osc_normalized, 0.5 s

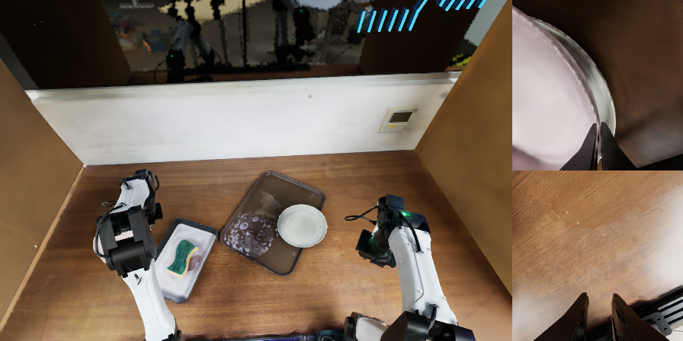R 194 -318 151, 5 -5 -100, -57 -82 1, 19. L 396 408 53, -10 29 -95, 35 -89 -31, 3. Camera -69 26 889, 65 -3 -76, -6 -100 -1

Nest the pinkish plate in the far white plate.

[0.000, 0.000, 0.000, 0.000, 0.000, 0.000, 0.58, -0.002, -0.002, -0.002, 0.002, 0.000, 0.001, 1.00]
